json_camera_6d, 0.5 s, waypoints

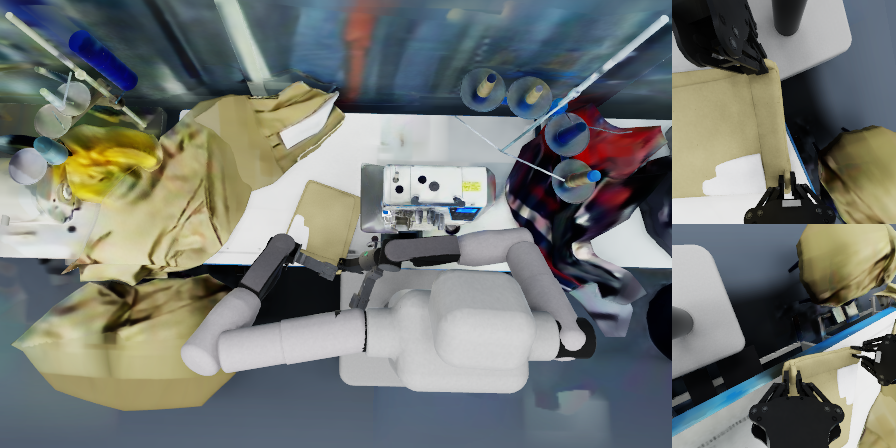R 19 139 1378, -49 20 85, -84 -37 -40, 9. L -149 103 1392, -6 13 99, -38 91 -14, 9. Camera 1416, 0 -15 -99
{"right": {"position": [0.019, 0.139, 1.378], "rotation": [-0.234, 0.908, -0.347, -0.838, -0.369, -0.403], "gripper": 0.009}, "left": {"position": [-0.149, 0.103, 1.392], "rotation": [0.921, 0.389, 0.006, -0.384, 0.912, -0.144], "gripper": 0.009}}

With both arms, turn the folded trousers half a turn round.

{"right": {"position": [0.005, 0.156, 1.372], "rotation": [-0.282, 0.869, -0.406, -0.792, -0.450, -0.413], "gripper": 0.000}, "left": {"position": [-0.161, 0.107, 1.392], "rotation": [0.895, 0.445, -0.003, -0.441, 0.886, -0.141], "gripper": 0.000}}
